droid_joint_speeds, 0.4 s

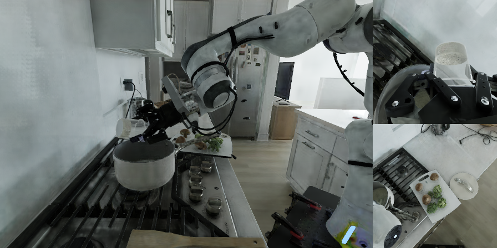R joints 35 10 6 -114 121 161 15, 554 490 222, 47 81 -36, 82 -25 51, 62. Camera 51 754 421, 67 -68 -30, -70 -71 2

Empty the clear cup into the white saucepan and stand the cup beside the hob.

[-0.08, 0.00, 0.02, -0.05, 0.18, -0.16, 0.45, 0.74]
